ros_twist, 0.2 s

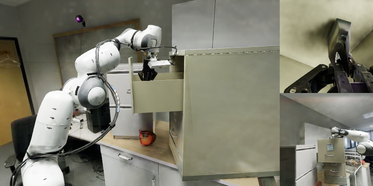R 630 -74 571, 11 26 -96, -90 44 2, 16. Camera -177 -554 752, 81 53 -24, 54 -84 -5

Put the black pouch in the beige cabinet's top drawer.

twist: {linear: {x: -0.001, y: 0.001, z: -0.021}, angular: {x: -0.02, y: 0.01, z: 0.00}}
gripper: {position: 0.005}
